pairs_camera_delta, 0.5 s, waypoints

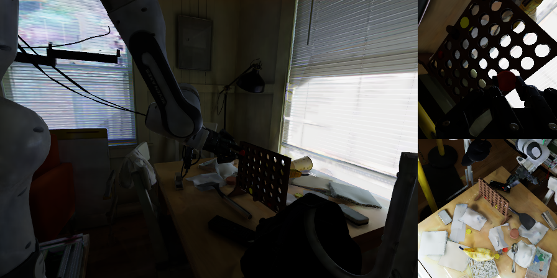R 111 51 735, 86 36 37, 6 -79 61, 32. Camera 431, 2 -98 -22

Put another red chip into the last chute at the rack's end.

position x=+67 y=-52 z=-77 rotation rx=-18.3 ry=-7.7 rz=-29.3 grip=-32
